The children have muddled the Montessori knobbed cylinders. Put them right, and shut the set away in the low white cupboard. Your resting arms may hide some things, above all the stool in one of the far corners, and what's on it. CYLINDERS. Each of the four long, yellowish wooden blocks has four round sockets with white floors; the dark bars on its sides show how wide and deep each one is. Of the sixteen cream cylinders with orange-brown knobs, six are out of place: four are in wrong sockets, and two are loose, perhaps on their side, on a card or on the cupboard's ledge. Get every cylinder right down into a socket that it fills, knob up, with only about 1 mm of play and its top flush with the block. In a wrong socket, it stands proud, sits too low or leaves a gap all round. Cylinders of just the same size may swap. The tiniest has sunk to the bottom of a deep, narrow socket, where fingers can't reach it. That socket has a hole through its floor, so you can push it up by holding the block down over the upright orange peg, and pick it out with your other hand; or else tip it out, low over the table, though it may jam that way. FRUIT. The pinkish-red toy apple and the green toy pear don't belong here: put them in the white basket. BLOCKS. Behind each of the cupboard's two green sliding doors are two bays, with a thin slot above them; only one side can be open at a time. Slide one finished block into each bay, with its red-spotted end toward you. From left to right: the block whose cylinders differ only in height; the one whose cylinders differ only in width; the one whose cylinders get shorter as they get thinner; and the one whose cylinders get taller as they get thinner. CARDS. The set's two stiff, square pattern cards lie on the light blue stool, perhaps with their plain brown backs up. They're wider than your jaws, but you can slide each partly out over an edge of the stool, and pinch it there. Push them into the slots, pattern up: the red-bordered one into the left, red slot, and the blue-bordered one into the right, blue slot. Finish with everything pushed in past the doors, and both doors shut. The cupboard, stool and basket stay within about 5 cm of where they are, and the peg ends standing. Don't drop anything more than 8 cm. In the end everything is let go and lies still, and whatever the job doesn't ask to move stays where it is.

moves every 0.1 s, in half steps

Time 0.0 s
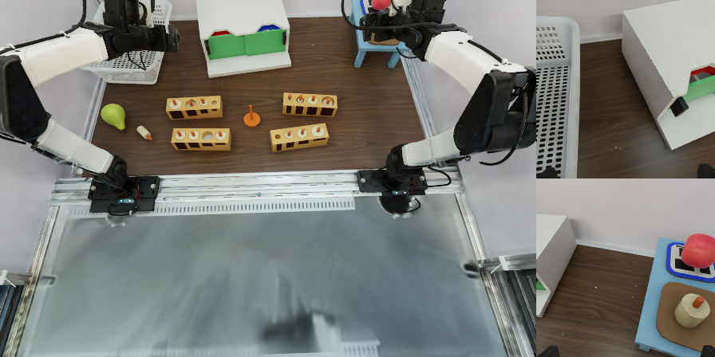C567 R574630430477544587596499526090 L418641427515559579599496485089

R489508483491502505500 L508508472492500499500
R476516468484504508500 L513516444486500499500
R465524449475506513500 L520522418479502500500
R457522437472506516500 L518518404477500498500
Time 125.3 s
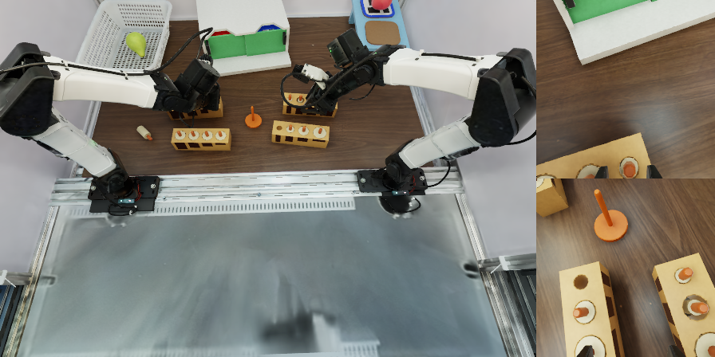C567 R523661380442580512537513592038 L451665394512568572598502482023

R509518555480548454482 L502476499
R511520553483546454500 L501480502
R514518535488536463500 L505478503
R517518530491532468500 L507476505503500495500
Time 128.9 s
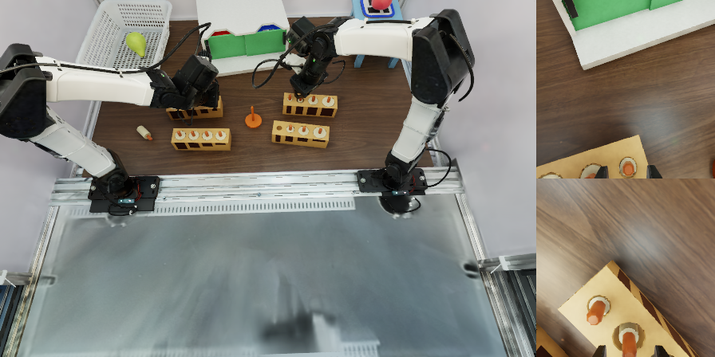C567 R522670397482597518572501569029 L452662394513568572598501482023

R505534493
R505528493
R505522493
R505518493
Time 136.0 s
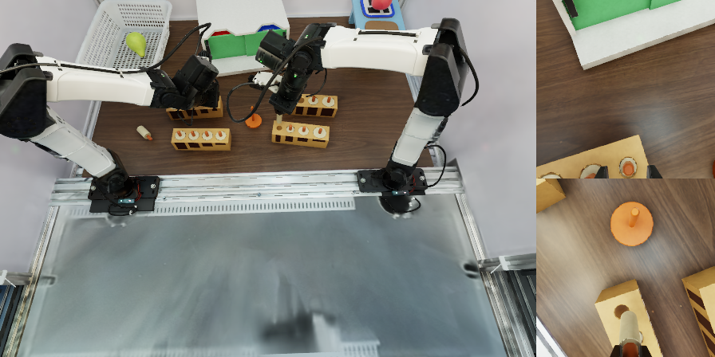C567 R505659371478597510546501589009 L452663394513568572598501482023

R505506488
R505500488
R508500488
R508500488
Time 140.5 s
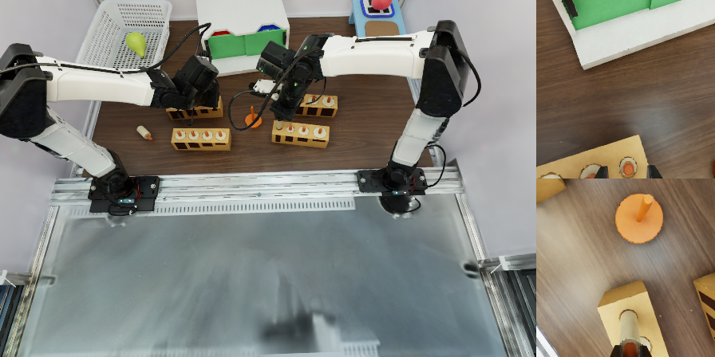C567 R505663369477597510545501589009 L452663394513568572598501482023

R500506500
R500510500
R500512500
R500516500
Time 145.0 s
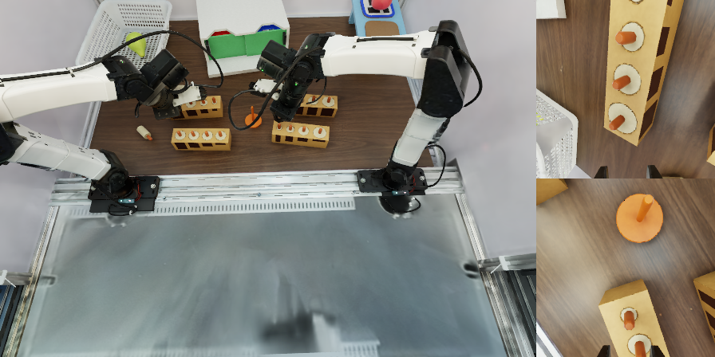C567 R505662369477597510545502589024 L425660380493584554516555418023

R498506501 L452516465475546539500
R498506501 L452516465475546539500
R498506501 L451520463474546537500
R498506501 L451522460474546537500
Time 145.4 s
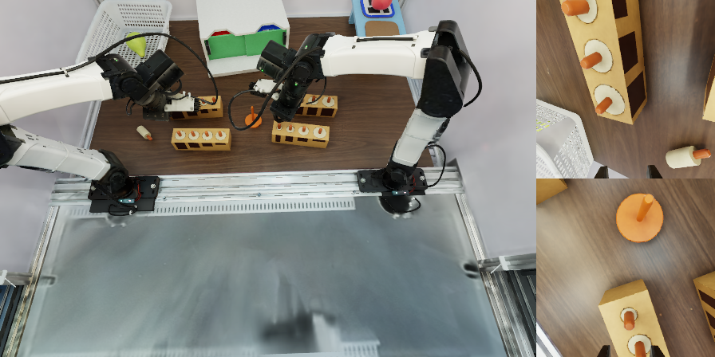C567 R505663369478597510545502589024 L419661377488586549490548413023

R498504501 L447526458473546536500
L446530457470546536500
L446532457469544534500
L446536457467546533500
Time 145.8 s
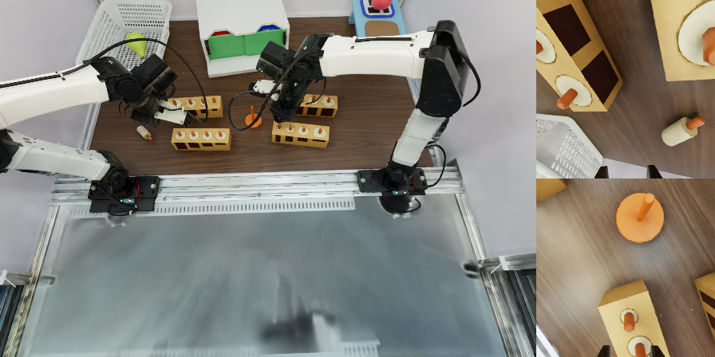C567 R505663369478597510545502589024 L412664374482589543466535413023

L447540456466546531500
L448540457465544530500
L462532464471534522500
L469528466474530519500
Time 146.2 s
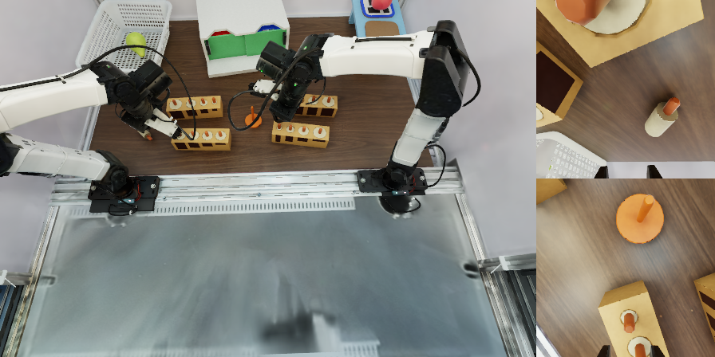C567 R505663369478597510545501589024 L406668370477591536448520417023

L473526468476526515500
L471528469478524514500
L473524471478520511500
L477520472481518508500
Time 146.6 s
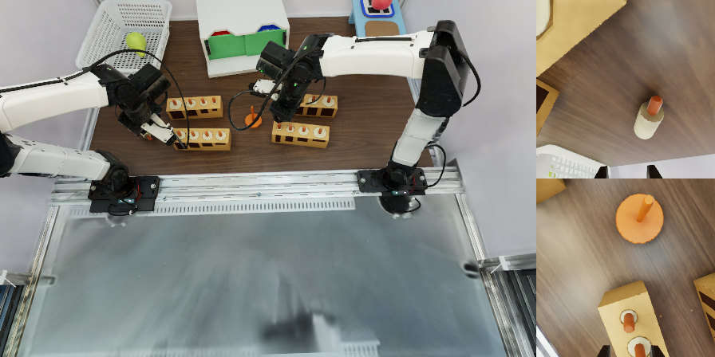C567 R505663369478597510545501589024 L403670369475591532440511421023

L481518474482516507500
L481520474482514507500
L480520473481514508500
L481518474482512507500
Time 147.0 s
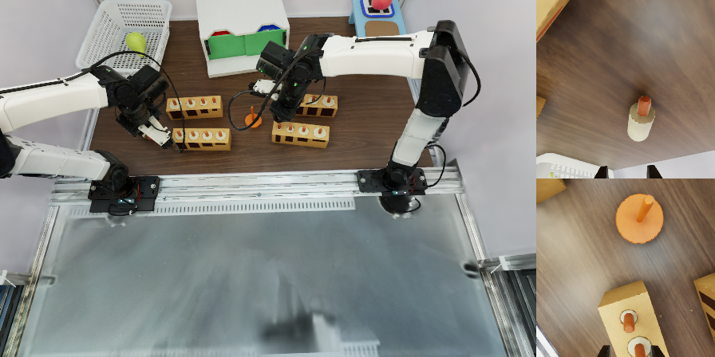C567 R505663369478597510545501589024 L401672368473592530435505425023

L485516476485510504500
L488514476487506503500
L489512478488504502500
L492510481490502501500
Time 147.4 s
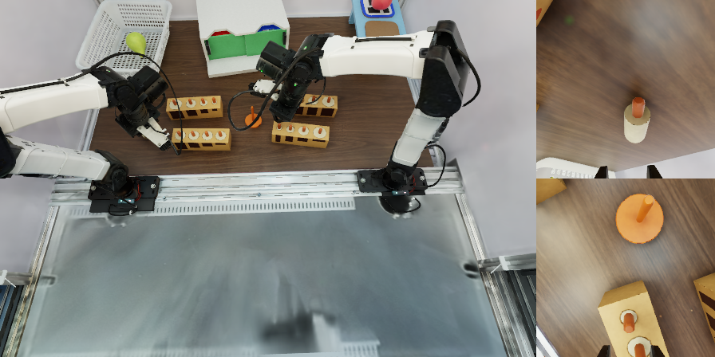C567 R505663369478597510545501589024 L401672367473592529432503426023

L492510481490502501500
L492510481490500501500
L493510482490500501500
L496506485493500501500
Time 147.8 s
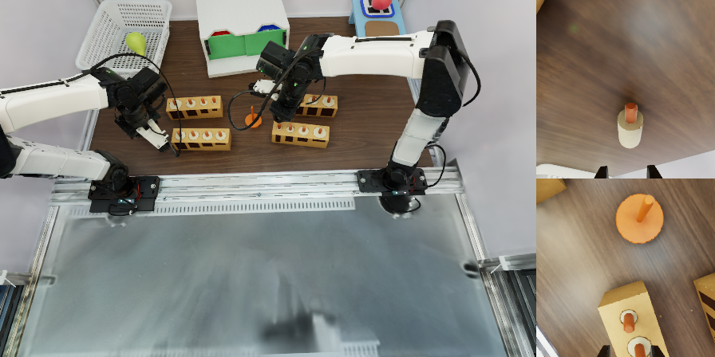C567 R505663369478597510545501589024 L400673366473593526432501426023

L497502490
L498500494
hold
hold
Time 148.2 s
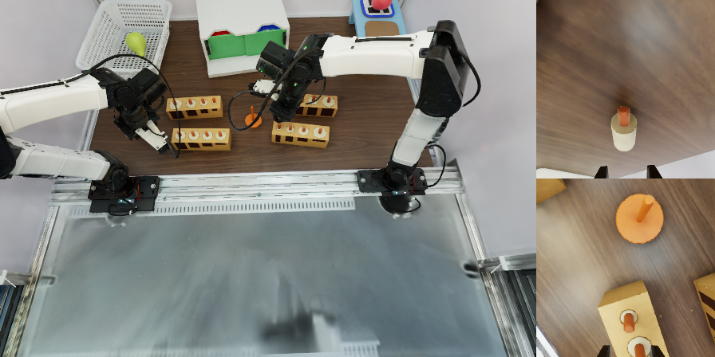C567 R505663369478597510545501589024 L400673364473593524432499426023

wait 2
L500516503
L501532504502502499500
L501532504
L503534510
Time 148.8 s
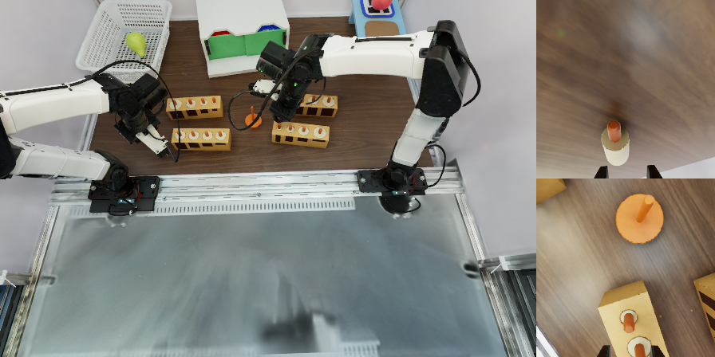C567 R505663369478597510545501589024 L398677363472593523432497427023

L508530516
L507532515503502497500
L507526515
L507520515
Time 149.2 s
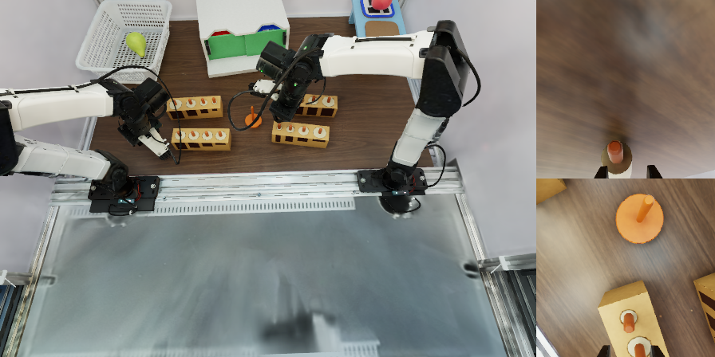C567 R505663369478597510545501589024 L398681364472593523431498427023

L509520514
L506522510
L505524509
L506522510
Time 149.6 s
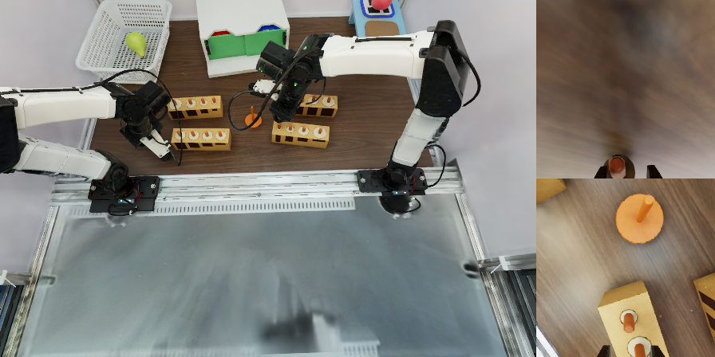C567 R505663369478597510545501589024 L398684364472593524431498428023

L506516510
L506510510
L506506510
L505504509
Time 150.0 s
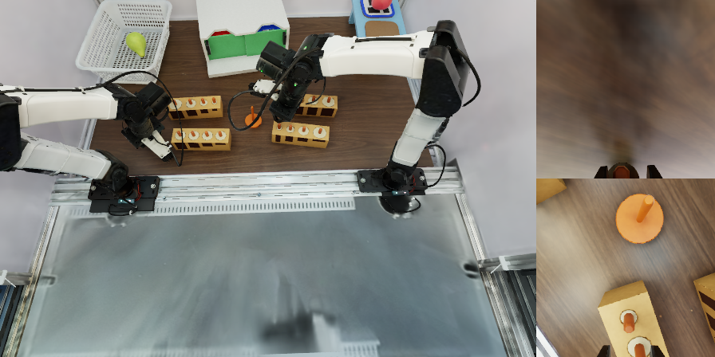C567 R505663369478597510545501589024 L399685364473593524431499428023

L504504507
L504504505
L503502503
hold
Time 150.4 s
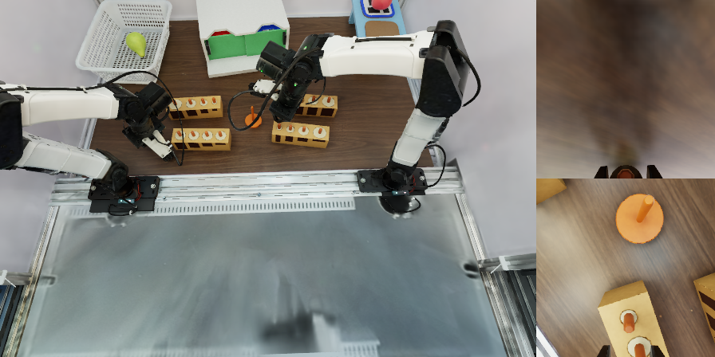C567 R505663369478597510545501589024 L399686365473593525431499428023

hold
hold
hold
L499500498500500500476
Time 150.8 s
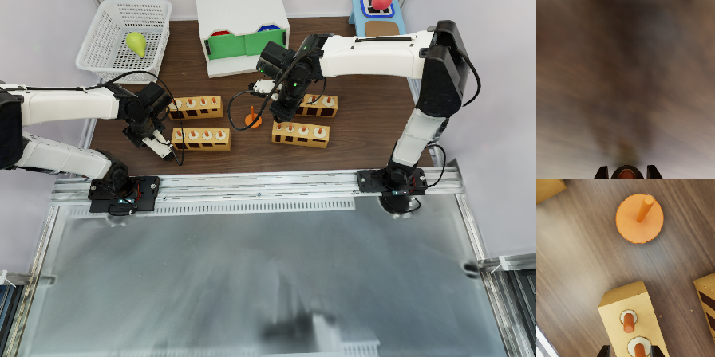C567 R505663369478597510545501589024 L399686365473593525431499428018

L499500498500500500476
L500500500500500500487
L500500500500500500492
L500500500500500500492
L500500500500500500492
L500484500
L500468500
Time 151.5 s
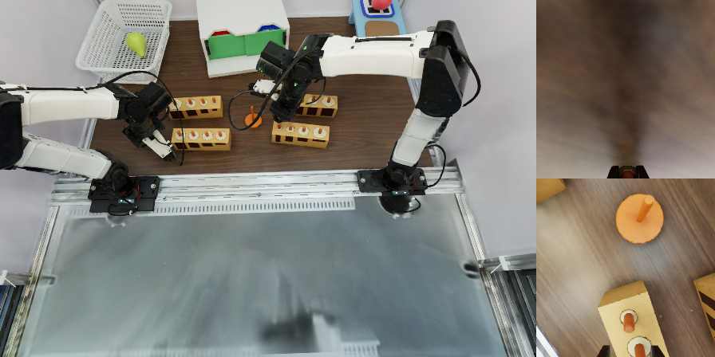C567 R505663369478597510545501589024 L399686365473593524431499428009

L501450502
L504432505
L506440508
L504458505
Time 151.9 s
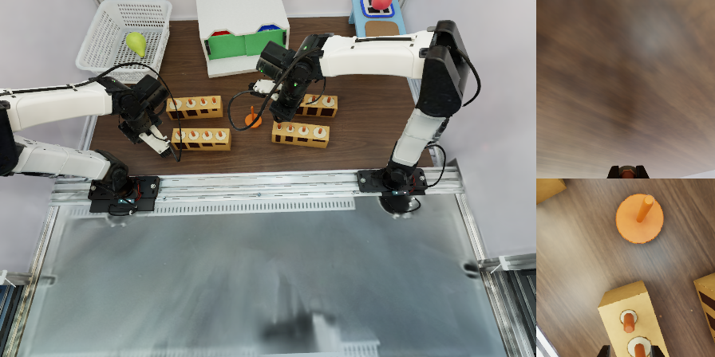C567 R505663369478597510545501589024 L399679365474593525431500428009

L499478498
L501484502
L505484506
L506484508
